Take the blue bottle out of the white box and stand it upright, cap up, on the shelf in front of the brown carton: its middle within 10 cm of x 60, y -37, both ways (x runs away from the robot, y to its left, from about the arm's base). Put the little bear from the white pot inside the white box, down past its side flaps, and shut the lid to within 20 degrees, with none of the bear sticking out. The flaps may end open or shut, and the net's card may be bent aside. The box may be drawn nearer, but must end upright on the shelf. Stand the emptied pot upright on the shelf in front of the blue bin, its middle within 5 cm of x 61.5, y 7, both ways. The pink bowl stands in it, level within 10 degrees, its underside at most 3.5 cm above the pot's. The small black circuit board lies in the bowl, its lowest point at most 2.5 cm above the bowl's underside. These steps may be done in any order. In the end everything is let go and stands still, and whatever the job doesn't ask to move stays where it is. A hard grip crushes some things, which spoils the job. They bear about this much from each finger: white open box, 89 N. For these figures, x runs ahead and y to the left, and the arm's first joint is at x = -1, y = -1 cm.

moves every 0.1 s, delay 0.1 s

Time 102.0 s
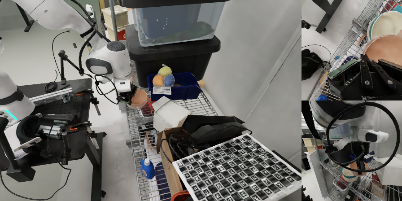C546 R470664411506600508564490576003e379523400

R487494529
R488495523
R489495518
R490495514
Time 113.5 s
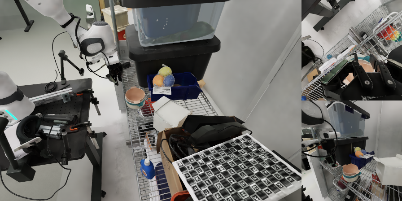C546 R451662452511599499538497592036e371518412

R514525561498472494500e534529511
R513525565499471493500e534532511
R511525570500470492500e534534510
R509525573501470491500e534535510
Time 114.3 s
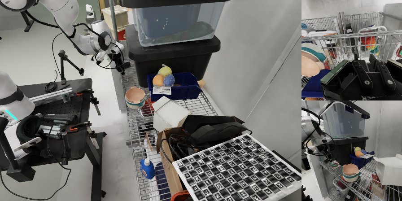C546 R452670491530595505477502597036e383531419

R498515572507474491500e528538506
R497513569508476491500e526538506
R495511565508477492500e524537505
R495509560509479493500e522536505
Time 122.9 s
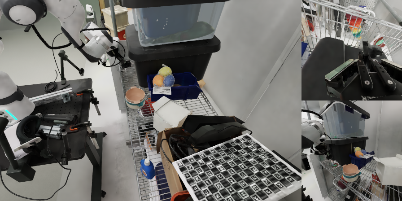C546 R456662501548583528450500586015e388534409

R494484450500507499490
R492484460500505499490
R493484458500506499490
R493484456500506499490
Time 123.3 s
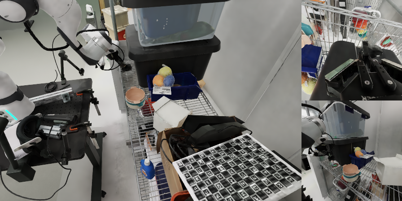C546 R458661490550583524457500590015e386531405

R494484451500507499490
R492484460499505499490
R493484458499505499490
R493484457500506499490
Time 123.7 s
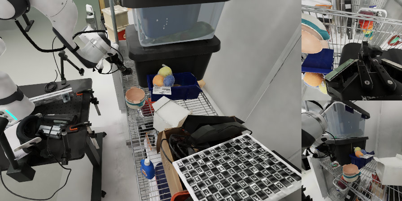C546 R460660478552583520463500593015e384528401

R494484452500507499490
R492485461500505499490
R493485459500505499490
R493485458500506499490
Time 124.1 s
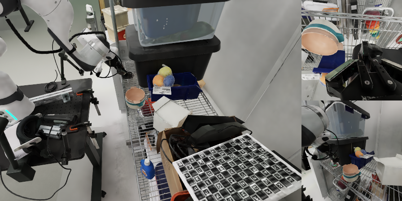C546 R462660466553583516470500596015e381525398

R495486454500507500490
R499487451499506500490
R503489450499505500490
R503490456500504499490
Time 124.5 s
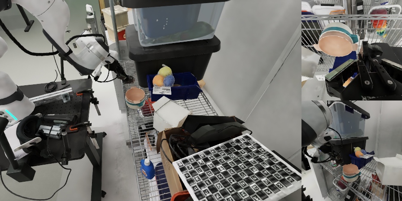C546 R465659453554583511478501598015e380524394

R507493461
R509495467
R511496474
R511497482
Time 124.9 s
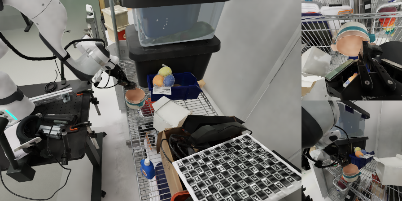C546 R469659440555583508482502598015e379524390

R509499488
R507500493
R506500495
R505499496501497501490
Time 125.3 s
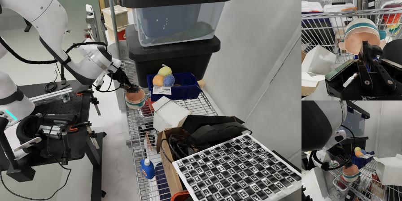C546 R473660435556583508483502599015e380525388

R504499497501497501490
R502498499501497501490
R501498499501496500490
R501497499500496500490
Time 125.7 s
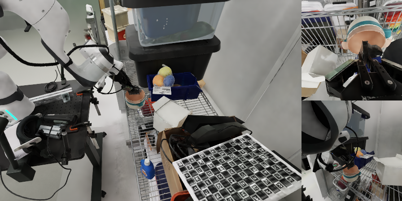C546 R475661433556583508484501599015e382527387

R501497499500496500490
R500496500500496501490
R498496502501496501490
R497496503501496501490
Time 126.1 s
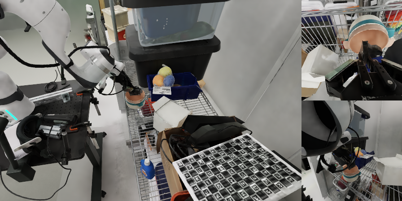C546 R476662432556583508483501599015e382527387

R496496504501497501490
R496495504501497501490
R496495504500497500490
R497495503
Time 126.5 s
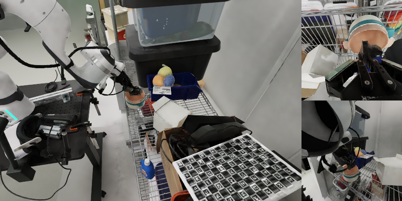C546 R476662432555583509482501598015e382527387

R497496502
R498496501
R498496500
R498497499
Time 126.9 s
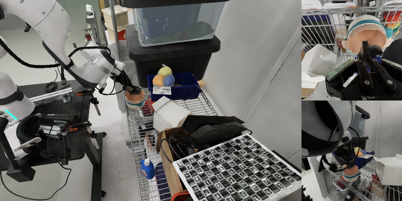C546 R476661433555583510481501598015e382527386

R498498499
R497498499
R497498499
R497499499
R498499498
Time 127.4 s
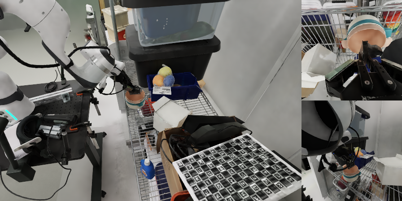C546 R475661433555583510480501598015e382527386

R499499498
hold
hold
hold
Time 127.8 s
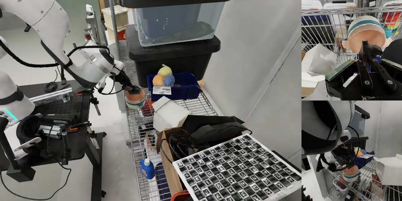C546 R475660433555583510480501598015e382527386

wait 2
R503512500
R504521500
R505527501
R504531503
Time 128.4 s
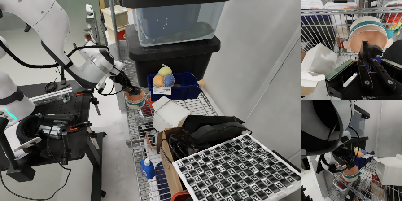C546 R475662432556583509480503598015e382528386

R506530504
R508527505
R509523505
R509520506
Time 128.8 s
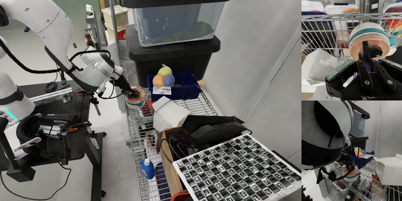C546 R474669431555583509480503598015e385531384

R509516506
R509516505
R508516505
R508517505
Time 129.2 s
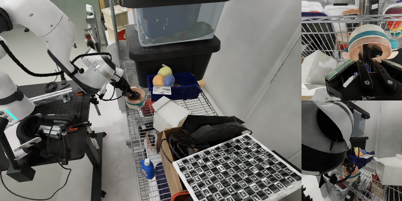C546 R474671432555583509480503598015e387533384

R508515505
R508513505
R508510505
R507509504
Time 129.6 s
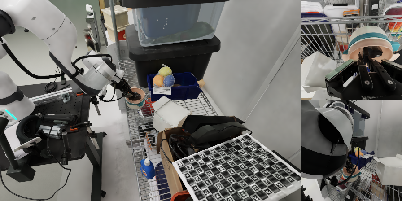C546 R474673432555583509480503598015e388534383

R507508504502501500516
R507508504502501500516
R506508504502500501516
R504507503502500501509
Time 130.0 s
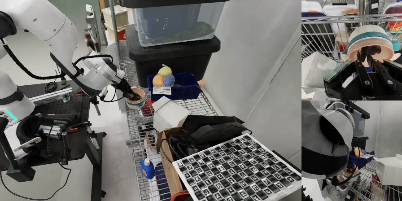C546 R476674432555583509481502598031e389536383

R502505502
R500502501
hold
R498498500
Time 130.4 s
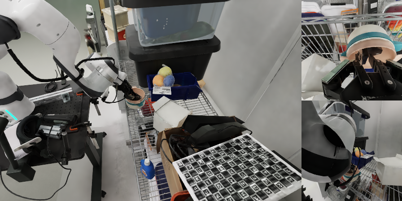C546 R477676433555583510481500598032e390538382

R498497500
R498497500
R498497500
R498498499
R498498499
R499498499
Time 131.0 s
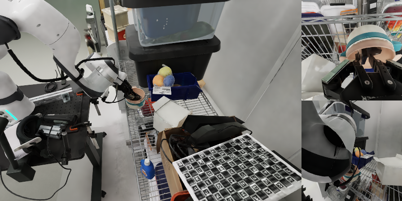C546 R476676433555583511481500598032e390538382

R499498499
R499498499
R499498499
R499498499
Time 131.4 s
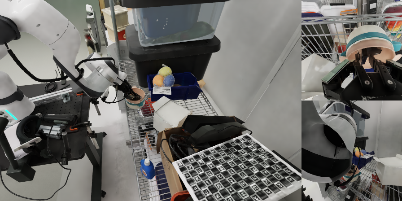C546 R476675433555583511480500598032e390538382

R499499499
hold
R498500499
R498501499
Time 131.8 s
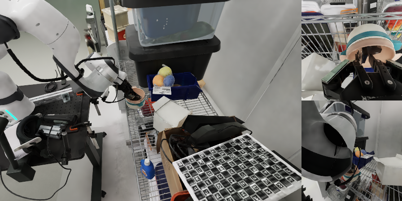C546 R476675433555583511480500598032e390537382

R498501499
R498500499
hold
hold
hold
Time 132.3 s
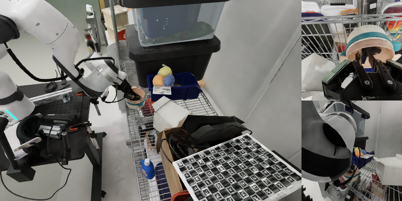C546 R476675433555583511480500598032e389537382

R492488498
R484476497
R477462495500501500540
R473452492500501499540
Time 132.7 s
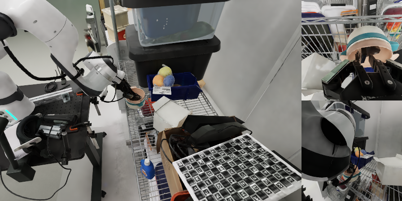C546 R473671432554583511479500598035e386533383

R472444490500502499540
R471441489500503499540
R474447490500503500534
R478454491500503499525
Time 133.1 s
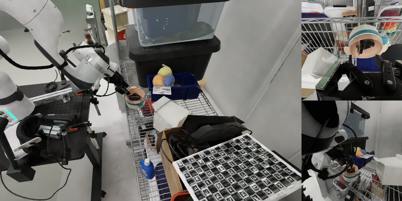C546 R466656430554583512478500598071e376522385

R484466493499503499516
R488477494499502500507
R493488497
R497495499
